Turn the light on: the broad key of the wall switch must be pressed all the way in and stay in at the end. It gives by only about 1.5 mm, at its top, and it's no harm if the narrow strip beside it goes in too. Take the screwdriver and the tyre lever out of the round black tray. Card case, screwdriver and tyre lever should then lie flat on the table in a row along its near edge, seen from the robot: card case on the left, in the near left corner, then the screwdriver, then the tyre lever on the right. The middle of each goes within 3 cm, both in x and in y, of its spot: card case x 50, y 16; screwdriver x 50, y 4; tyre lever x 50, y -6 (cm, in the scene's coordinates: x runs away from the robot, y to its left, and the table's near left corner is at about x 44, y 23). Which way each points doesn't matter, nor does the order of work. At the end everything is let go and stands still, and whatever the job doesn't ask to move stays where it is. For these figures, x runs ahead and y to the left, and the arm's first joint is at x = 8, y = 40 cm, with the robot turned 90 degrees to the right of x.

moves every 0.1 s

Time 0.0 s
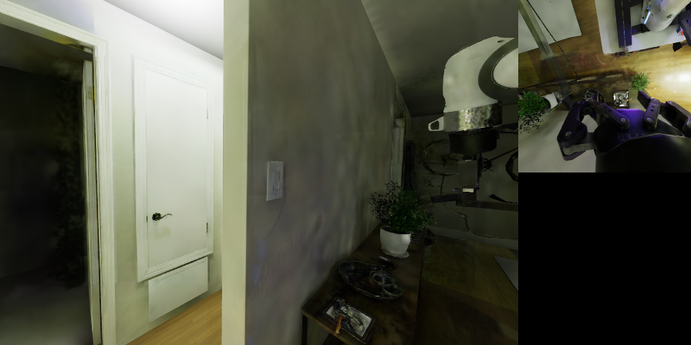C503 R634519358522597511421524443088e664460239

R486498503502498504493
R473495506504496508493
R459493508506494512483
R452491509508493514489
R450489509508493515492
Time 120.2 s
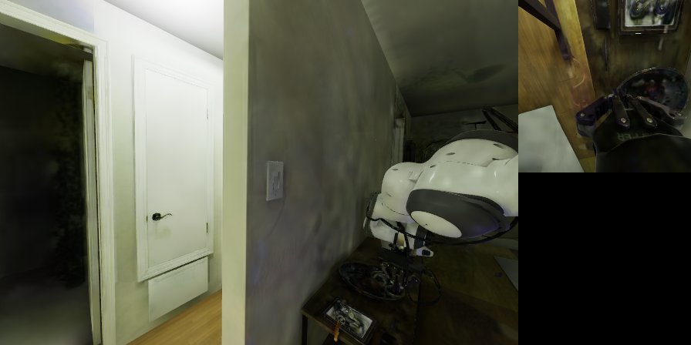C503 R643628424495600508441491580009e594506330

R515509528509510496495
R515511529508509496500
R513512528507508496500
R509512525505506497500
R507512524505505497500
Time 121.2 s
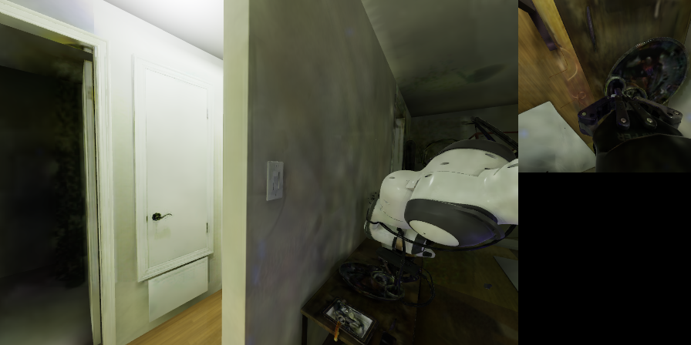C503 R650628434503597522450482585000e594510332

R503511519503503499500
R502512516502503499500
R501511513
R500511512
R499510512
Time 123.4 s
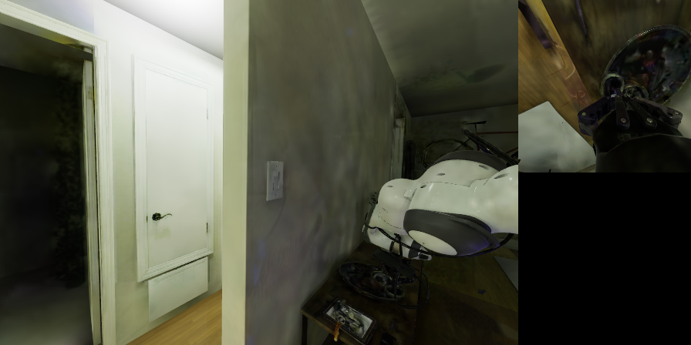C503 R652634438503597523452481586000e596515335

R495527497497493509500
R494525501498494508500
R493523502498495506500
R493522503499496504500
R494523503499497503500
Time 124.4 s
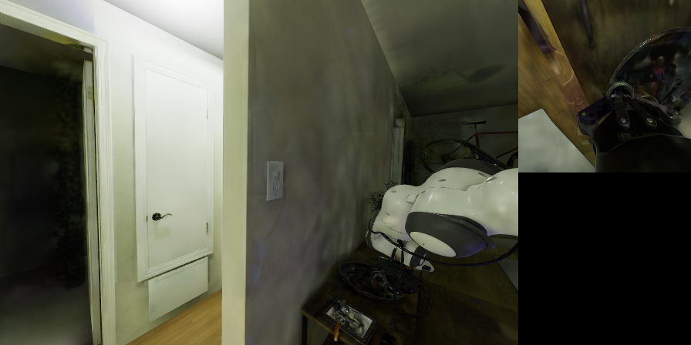C503 R651644438495597522450479584000e601519340

R505513508503497505500
R507510508504497505500
R507509508504497506500
R506508508504497506500
R504507507504497507500
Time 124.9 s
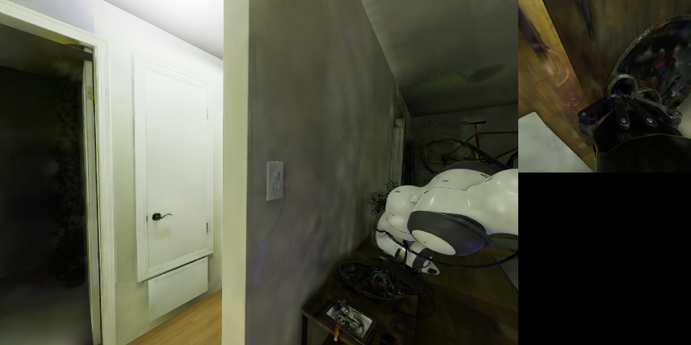C503 R655645440491596527451472583000e605519342

R502506507504497506500
R501506506504497506500
R501505505504497506500
R501505505505497506500
R500505504504497506500
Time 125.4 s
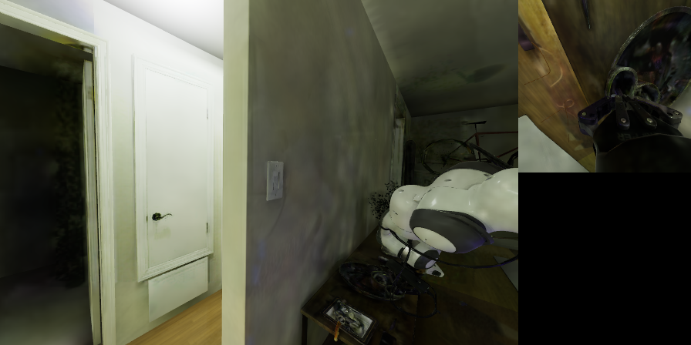C503 R657645442487594532452465581000e608519343

R499505502502498505500
R497506501501498504500
R496506500500498503500
R495506500500497503500
R494506500500497502500
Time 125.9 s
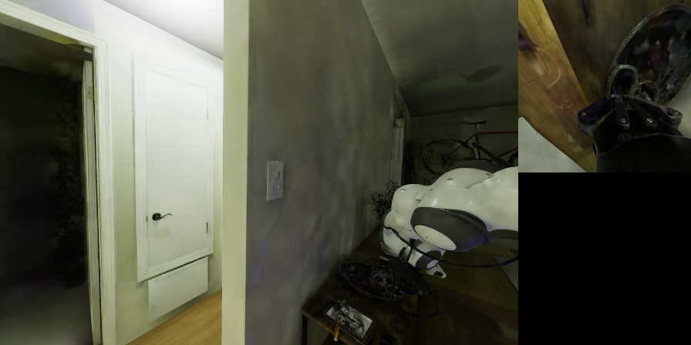C503 R658645442486593534452464580000e610519344

R494506500500498502500
R494506500
R494506500
R494506500
R494506500
R494506500
R494506500
R496499499498498501500
R498493497496498501500
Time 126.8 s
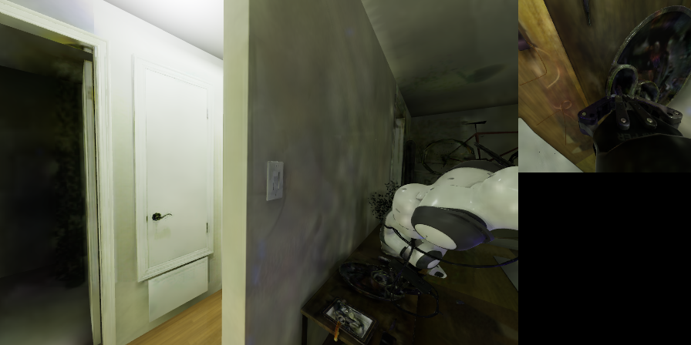C503 R658645442484593534452463579000e610518344

R497486494494497500500
R498480491492496499500
R499471487490496497500
R498466483488495496500
R498471479488496496514
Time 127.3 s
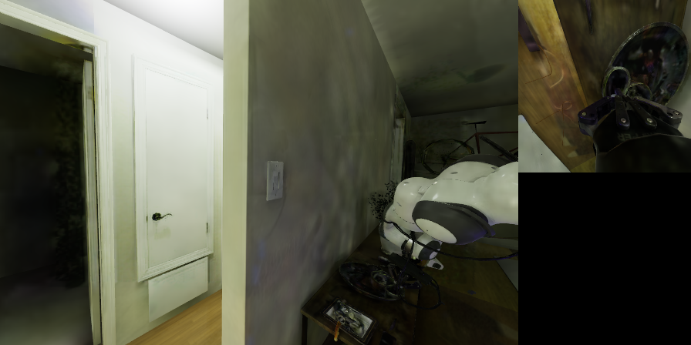C503 R656638442482595526446469578002e611515343

R498479477489497496514
R499487476491499497510
R501493476492499497522
R502496476493500497520
R503496477493499497520
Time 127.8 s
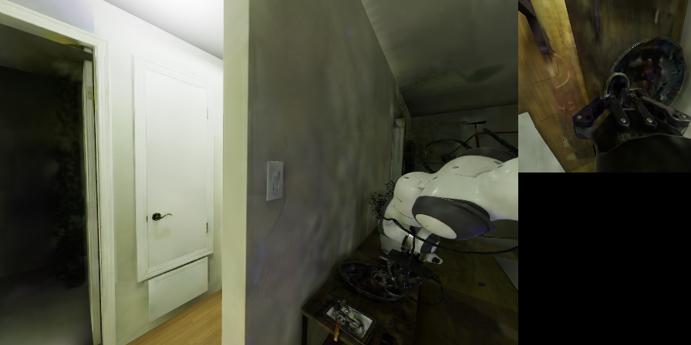C503 R655636437481596519442474577027e609512342

R502495479493499497511
R502494483494500497500
R503493486496501498500
R503493488496501498500
R504493488496501497500
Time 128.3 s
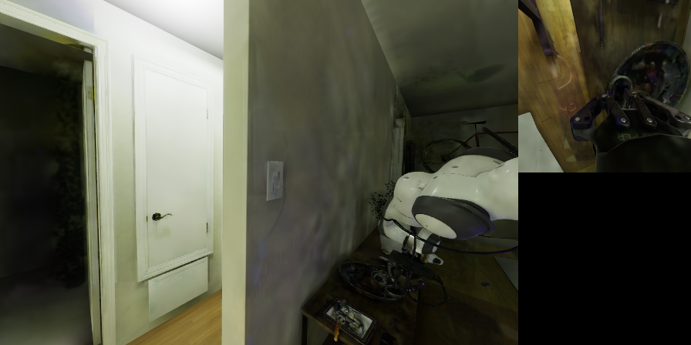C503 R655636435481597516441476577034e609512342

R503493489497501497500
R504493489497501497500
R502493491497502498500
R501495493
R500497496
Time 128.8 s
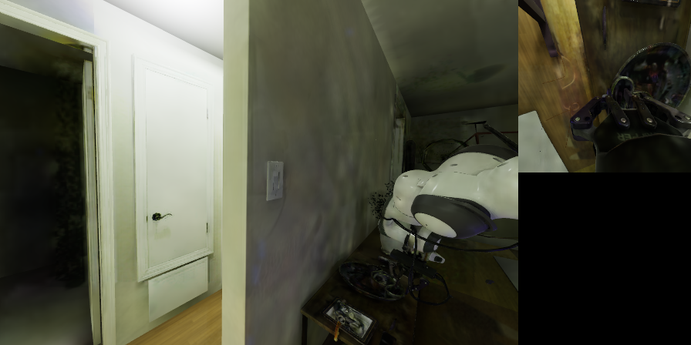C503 R655634433483598513441479578034e607511341

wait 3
R501501502
R500501502
R500501502
R501501502
R500501502
R500501502
R501501502
R500509503
R500517503
R500523504501499501500
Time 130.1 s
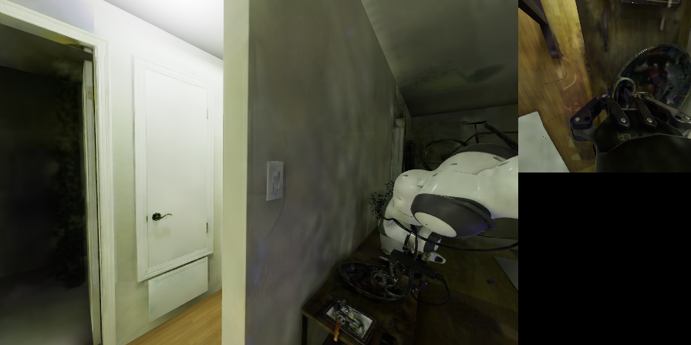C503 R655635432483598513442480579034e607511341

R501528506
R501529508
R500527511504499500500
R500521511504499500500
R500519512505499499500
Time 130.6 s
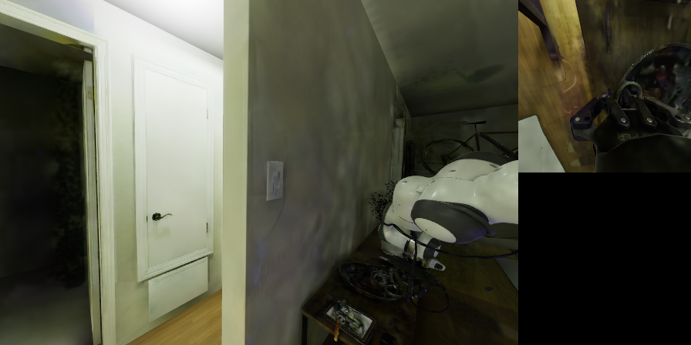C503 R654641431481597511443480579034e609514342

R501518512505499499500
R502518512505499499500
R502518512504499499500
R503518511504499498500
R503517511504499498500
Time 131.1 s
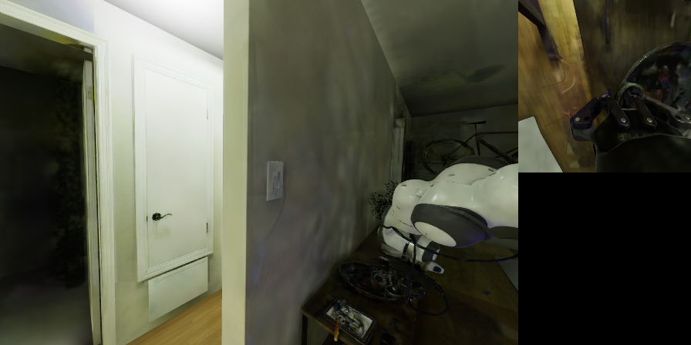C503 R654644432480597512443479579034e609516343

R502517511504500498500
R503515511504500498500
R503513510504500499500
R504512509504500499500
R504511508504500499500
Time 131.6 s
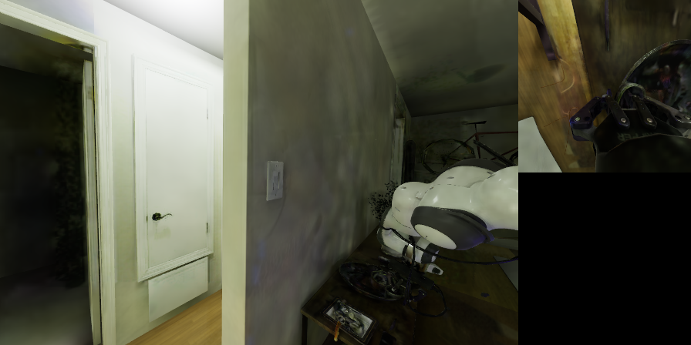C503 R653646433480597512443478579034e609518344

R503511508504500498500
R503510508504499498500
R503509506503499498500
R502507504
R502505502
